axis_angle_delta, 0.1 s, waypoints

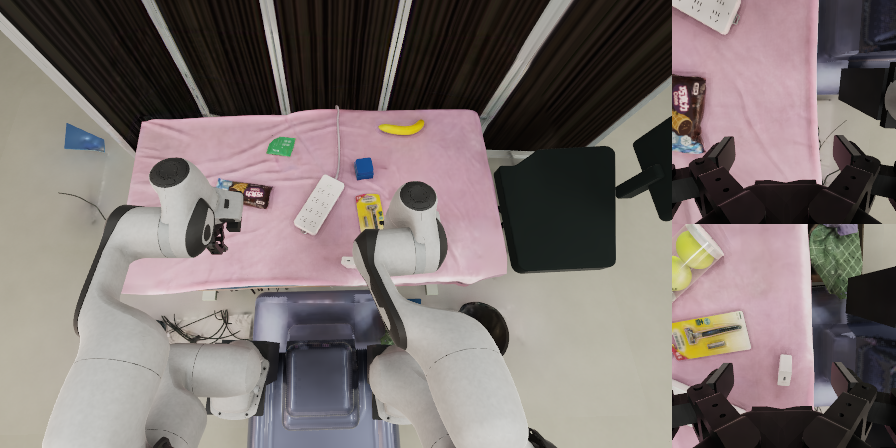R 331 -194 259, 1 0 -100, -100 1 -1, 85. L 334 252 315, 0 -1 -100, -100 -3 0, 85. Camera 48 -40 1188, 34 0 -94, 3 -100 1

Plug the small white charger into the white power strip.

right position: -0.4 5.1 -7.0; rotation: -0.02 0.51 0.86 2.0
